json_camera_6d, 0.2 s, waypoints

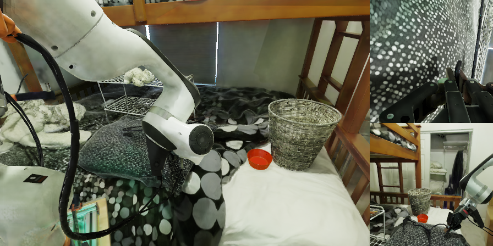R -72 81 749, -33 12 93, -18 -98 7, 9. Camera 629, -5 -87 -48
{"arm": {"position": [-0.072, 0.081, 0.749], "rotation": [-0.926, 0.143, -0.349, -0.177, -0.982, 0.068], "gripper": 0.009}}

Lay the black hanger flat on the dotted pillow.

{"arm": {"position": [-0.072, 0.082, 0.748], "rotation": [-0.927, 0.139, -0.348, -0.176, -0.981, 0.077], "gripper": 0.049}}
